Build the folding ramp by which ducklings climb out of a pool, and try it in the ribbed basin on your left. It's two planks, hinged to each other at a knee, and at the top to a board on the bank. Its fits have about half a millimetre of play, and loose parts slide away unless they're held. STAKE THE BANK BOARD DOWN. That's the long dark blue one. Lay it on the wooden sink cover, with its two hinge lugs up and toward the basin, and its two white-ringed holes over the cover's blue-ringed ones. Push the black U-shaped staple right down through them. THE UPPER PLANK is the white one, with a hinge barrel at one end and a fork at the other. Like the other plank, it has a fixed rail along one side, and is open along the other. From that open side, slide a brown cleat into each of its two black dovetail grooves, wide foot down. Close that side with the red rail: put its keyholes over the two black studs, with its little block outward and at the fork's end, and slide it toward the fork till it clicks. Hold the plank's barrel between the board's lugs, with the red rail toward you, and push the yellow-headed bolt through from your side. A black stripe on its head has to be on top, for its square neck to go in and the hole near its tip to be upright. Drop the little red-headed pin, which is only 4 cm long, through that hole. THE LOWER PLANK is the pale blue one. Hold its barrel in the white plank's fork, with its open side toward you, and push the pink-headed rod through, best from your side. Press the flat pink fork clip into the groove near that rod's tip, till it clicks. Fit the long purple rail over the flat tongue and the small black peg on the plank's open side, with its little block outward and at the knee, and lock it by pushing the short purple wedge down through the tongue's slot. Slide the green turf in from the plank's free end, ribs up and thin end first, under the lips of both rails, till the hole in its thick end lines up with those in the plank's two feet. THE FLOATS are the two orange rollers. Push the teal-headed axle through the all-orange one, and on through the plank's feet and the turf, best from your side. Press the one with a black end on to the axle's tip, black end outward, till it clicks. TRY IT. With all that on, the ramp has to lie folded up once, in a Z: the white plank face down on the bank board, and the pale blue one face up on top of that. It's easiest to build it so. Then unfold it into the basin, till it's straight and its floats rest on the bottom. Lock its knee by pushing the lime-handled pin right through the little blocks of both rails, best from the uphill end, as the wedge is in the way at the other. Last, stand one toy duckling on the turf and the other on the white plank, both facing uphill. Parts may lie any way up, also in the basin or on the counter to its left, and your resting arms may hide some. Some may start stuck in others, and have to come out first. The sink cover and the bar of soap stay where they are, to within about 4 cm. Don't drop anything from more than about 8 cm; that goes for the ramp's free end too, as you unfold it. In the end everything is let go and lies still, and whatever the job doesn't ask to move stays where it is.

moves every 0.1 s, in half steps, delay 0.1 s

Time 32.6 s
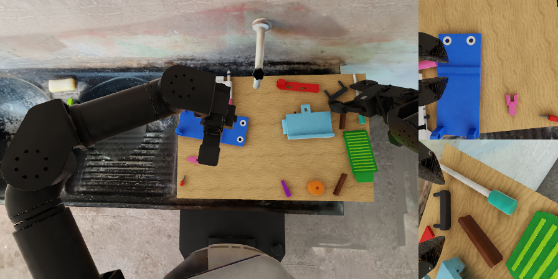C581 R593713316472587541417499444081e627614219 L497695288500600501402500518022e427601255

R500500502498500500460
R500500500500500500460
R500502500500500500460
R500500500500500500460
R500500500500500500460
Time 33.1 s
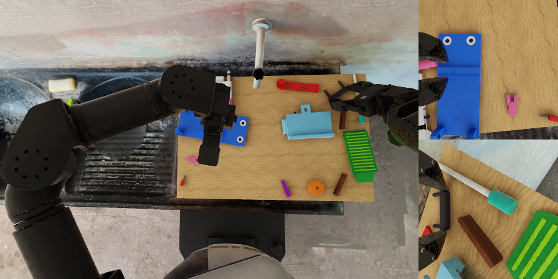C581 R593714316472587541417499444065e627614219 L497695288500600501402499518022e427601255

R500490500
R500478500
R500456500
R499438504
R499426506
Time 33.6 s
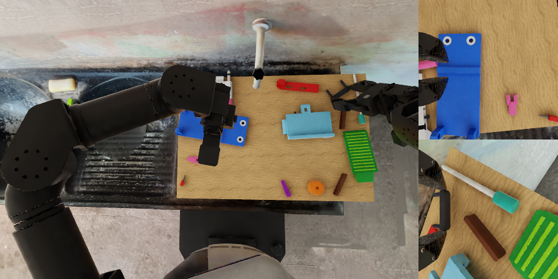C581 R593707316472587540417499444065e627612218 L497695288500600501402499518022e427601255

R497424506
R497452506
R497480506
hold
hold
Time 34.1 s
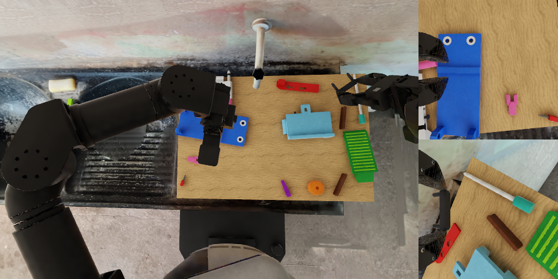C581 R593698317472587541417499444065e628609217 L497695288500600501402499518022e427601255

hold
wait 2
L469492506e483486494
L404472510502500502500e441460472
L358456508e410442452
L381462498500498500500e421454453
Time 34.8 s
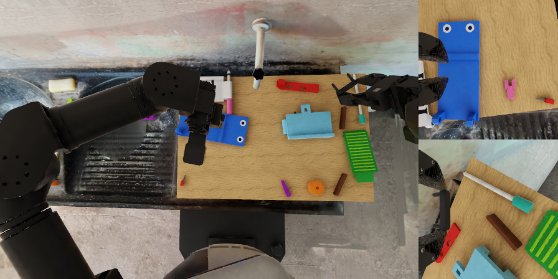C581 R593698316472587541417499444065e628609217 L485692288499600501402499519022e421597252

L444482497e463478475
L488496498
L500500500
hold
hold
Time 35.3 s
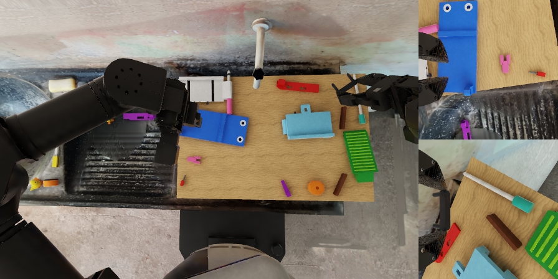C581 R593697316472587541417499444065e628609217 L474688288499600501402499518022e412592247

hold
R486502500e500500502
R444504499501498508490e497502508
R392508494502496516490e492504513
R355510483501498520490e489506519
R339512467497500522490e487506522
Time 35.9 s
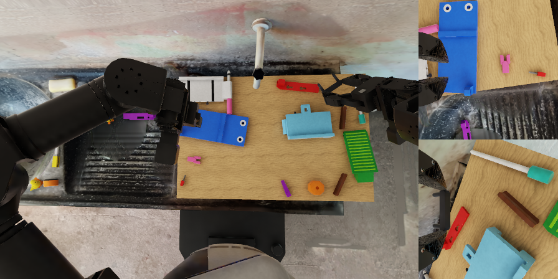C581 R578697316465584542417493444065e627609219 L474688288499600501402499518022e412592247

R339512455493502523490e487508524
R354514446489506521490e485510522
R380514444488508517490e487508521
R412514448488508513490e490506515
R450512465491506507490e493504509
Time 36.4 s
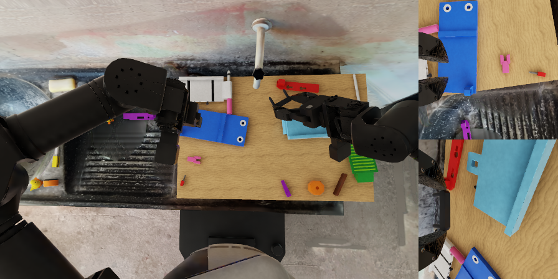C581 R541699303452579538417473451065e624611224 L474688288499600501402499518022e412592247

R480508485e497504506
R496504499
R498502502
hold
hold
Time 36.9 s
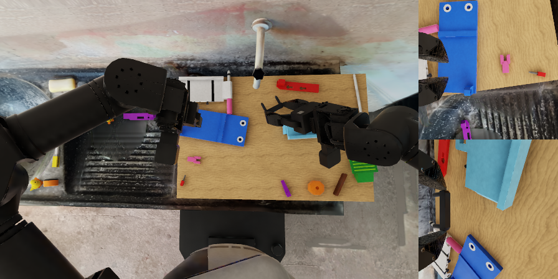C581 R538700301451579537417471453065e623612225 L474688288499600501402499518022e412592247

R498502500e500500502
R494500497497502504490e500502500
R487500490493504507490e500502500
R479498487488508513490e500504500
R474496484486512516490e500506500
R470494482484514518490e500506500
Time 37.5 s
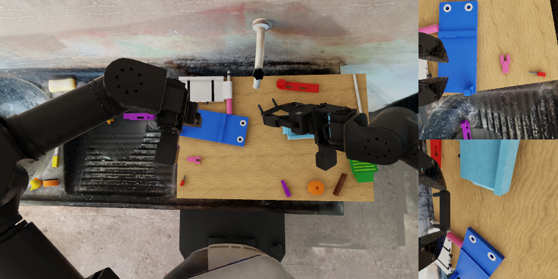C581 R534700299447578534417460460065e623612225 L474688288499600501402499518022e412592247

R468494480479516519490e500506500
R466492479477518521490e500508500
R466490483475520523490e500510500
R466488483473524525490e500510500
R467488488471526524490e500510500
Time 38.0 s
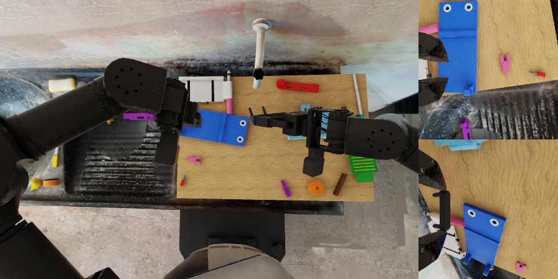C581 R525696294436572528423437486065e623615225 L474688288499600501402499518022e412592247

R468490486466526526490e500510500
R471490490464528526490e500512500
R475490493462530525490e500512498
R478492495460532525490e500512498
R482496498461532523490e500512498
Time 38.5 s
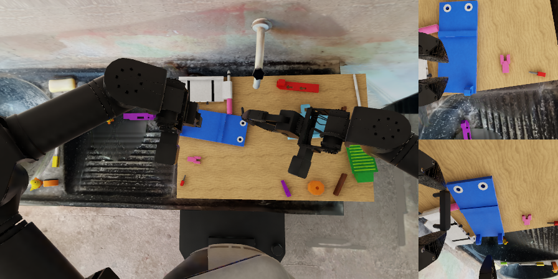C581 R517693291427564523440424524065e623617225 L474688288499600501402499518022e412592247

R486500498459532521490e500512498
R488502496457532521490e500512498
R490504497457530521490e500512498
R494508497455530520490e500512498
R498512498455530518490e500512498
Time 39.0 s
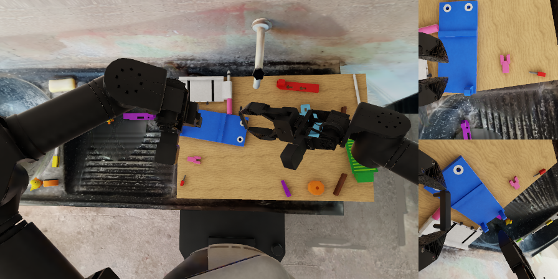C581 R514693291421557521473435571065e623620224 L474688288499600501402499518022e412592247

R497516496457528517490e500512498
R497516492458526515490e498510498
R497516490458524515490e498510498
R498516488460520513490e498510498
R500518488462518511490e498510498
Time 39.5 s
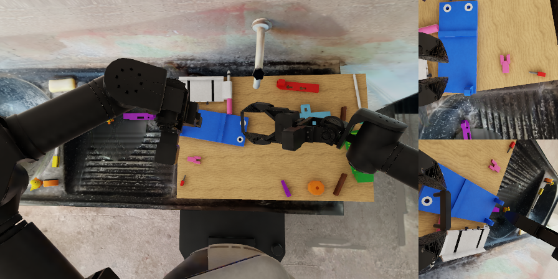C581 R513696289418553519500467594065e623623224 L474688288499600501402499518022e412592247

R500514488466518512490e500508498
R498514488468516510490e500506498
R500516486473514509490e500506498
R500512488477510507490e500506498
R499510490481508504490e500504498
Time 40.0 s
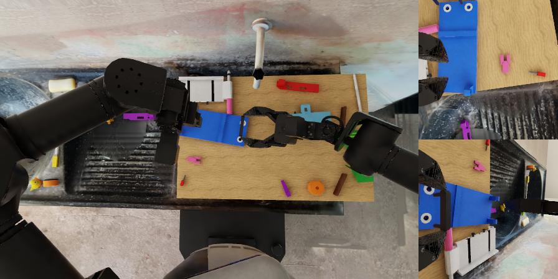C581 R512699286415550516515494599065e623624224 L474688288499600501402499518022e412592247

R499506494486506502490e500504498
R499502494492504503490e500502500
R499502496e500500500
hold
hold
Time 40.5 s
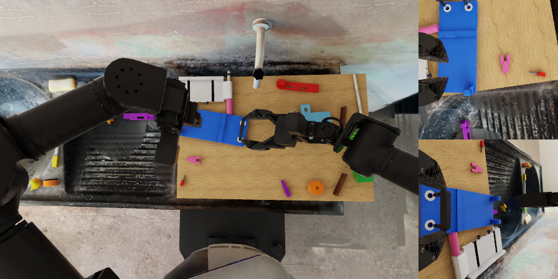C581 R513700285415550515518501598065e623625223 L474688288499600501402499518022e412592247

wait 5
R500502500
R502504500
R502506500
R502508498
R500508498
R502508500
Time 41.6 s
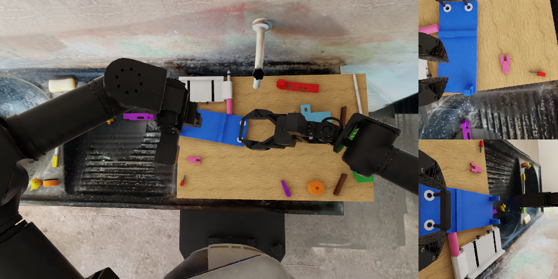C581 R512701285415550515518501598065e623625224 L474688288499600501402499518022e412592247

R502508500
R502508498
R500508498502500498490
R500508498
R501508496
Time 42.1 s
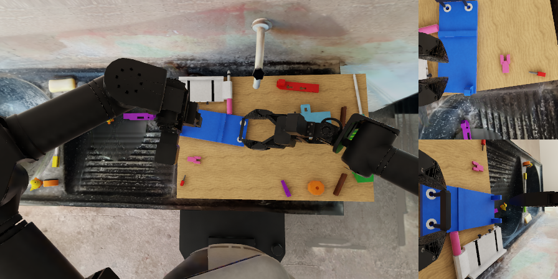C581 R513702286415550516518500598065e623626224 L474688288499600501402499518022e412592247

R501508496
R500508498
R500508500
R502508500
R502508500
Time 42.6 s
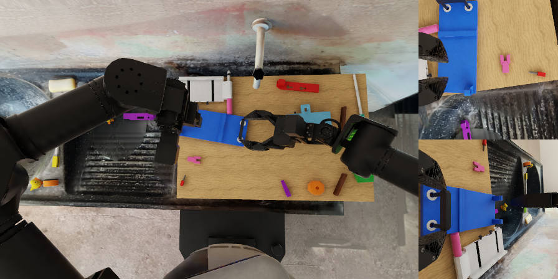C581 R512703285415550516518499598065e622626224 L474688288499600501402499518022e412592247

R502508498
R500508498
R502508498
R502508500
R502508500
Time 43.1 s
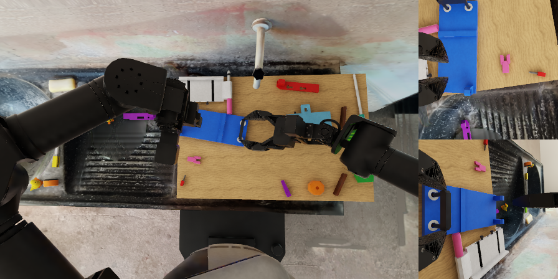C581 R513704285415550516518499598065e622627224 L474688288499600501402499518022e412592247

R500508498
R500510498
R500508498
R502508498
R502508500
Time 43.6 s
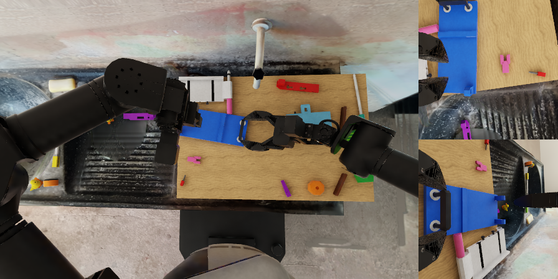C581 R512705285415550516518499598065e622627224 L474688288499600501402499518022e412592247

R502510500
R500510498
R502508498
R502508498
R502508500
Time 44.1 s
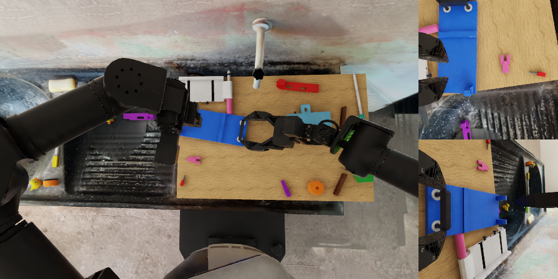C581 R513706285415550516518499598065e622628225 L474688288499600501402499518022e412592247

R500508498
R500508498
R500508498
R502510500
R502508500
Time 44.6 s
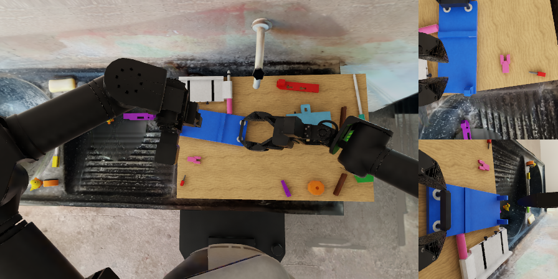C581 R512707285415550516518499598065e621628225 L474688288499600501402499518022e412592247

R502508498
R500500500
hold
hold
hold
